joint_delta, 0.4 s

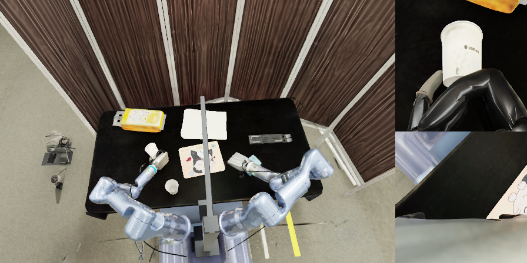R joints 40 -56 -1 -119 -75 42 -33, 290 -182 147, -25 24 -94, 69 72 0, 90, tips -22 74 136, -33 149 141, -31 78 86, -48 80 77, -59 83 58. L joints -39 -86 -1 -77 83 53 89, 446 262 79, 54 47 -69, 47 -86 -21, 54, tips 9 91 122, 28 139 142, 27 83 82, 38 88 64, 54 84 56. Camera -151 17 1374, 50 -1 -87, -7 -100 -2

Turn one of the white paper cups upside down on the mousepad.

R500500500500500500500497t500500500i500500500 L423669460240375389465496t500500500i500500500
